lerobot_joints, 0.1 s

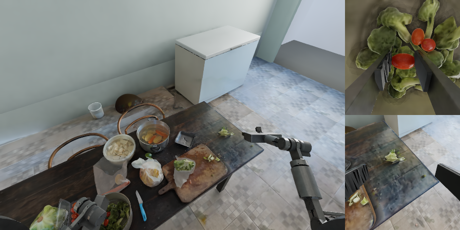R joints 108 -69 -71 -76 12 52 -9, 711 -500 265, 73 1 -68, 1 -100 -1, 96. L joints 98 98 -82 -84 16 80 -110, 274 366 67, 1 -1 -100, 99 -14 1, 31. Torso joints 340. Base. Camera 61 -1 1090, 71 0 -71, 0 -100 0
{"right_j1.pos": 107.8, "right_j2.pos": -69.2, "right_j3.pos": -71.0, "right_j4.pos": -76.0, "right_j5.pos": 12.4, "right_j6.pos": 52.5, "right_j7.pos": -8.8, "right_grip.pos": 100, "left_j1.pos": 98.4, "left_j2.pos": 98.4, "left_j3.pos": -81.6, "left_j4.pos": -83.9, "left_j5.pos": 16.4, "left_j6.pos": 79.6, "left_j7.pos": -109.8, "left_grip.pos": 32, "t1.pos": 340.0, "forward.pos": 0.0, "left.pos": 0.0, "turn_left.pos": 0.0}

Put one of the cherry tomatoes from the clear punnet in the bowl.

{"right_j1.pos": 107.8, "right_j2.pos": -69.2, "right_j3.pos": -71.0, "right_j4.pos": -76.0, "right_j5.pos": 12.4, "right_j6.pos": 52.5, "right_j7.pos": -8.8, "right_grip.pos": 100, "left_j1.pos": 98.2, "left_j2.pos": 98.4, "left_j3.pos": -81.6, "left_j4.pos": -83.1, "left_j5.pos": 16.3, "left_j6.pos": 78.9, "left_j7.pos": -109.9, "left_grip.pos": 31, "t1.pos": 340.0, "forward.pos": 0.0, "left.pos": 0.0, "turn_left.pos": 0.0}
